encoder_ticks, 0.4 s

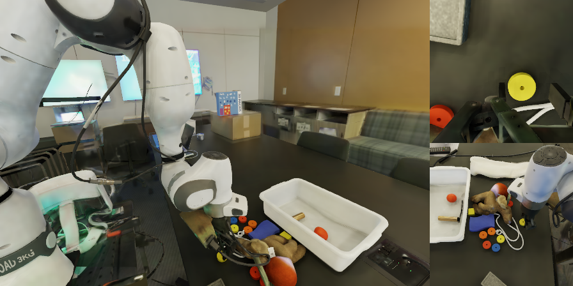R joints -8 36 2 -139 -12 176 -6, 452 -19 33, -1 2 -100, -20 98 2, 50. Camera 277 -432 553, 38 88 -30, 91 -41 -5
1960,2461,2075,464,1917,4055,1974,50

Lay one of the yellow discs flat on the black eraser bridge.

1982,2501,2055,488,1914,4076,1981,50
